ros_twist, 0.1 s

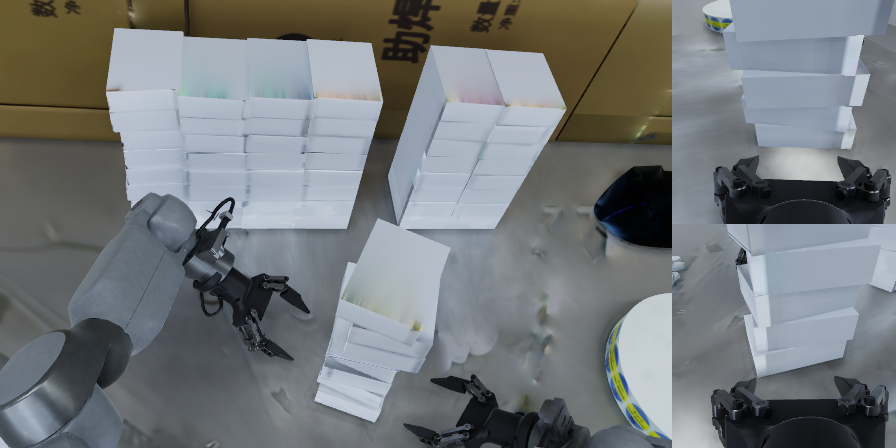R 353 -119 48, 52 63 -58, 77 -64 0, 89. L 476 64 50, -30 -76 -58, -93 37 0, 89. Camera -4 202 1010, 58 -19 -79, -11 -98 15

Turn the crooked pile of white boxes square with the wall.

right_twist: {linear: {x: -0.002, y: 0.010, z: -0.010}, angular: {x: 0.00, y: 0.00, z: 0.00}}
right_gripper: {position: 0.089}
left_twist: {linear: {x: 0.005, y: -0.031, z: -0.001}, angular: {x: -0.06, y: 0.01, z: -0.12}}
left_gripper: {position: 0.089}
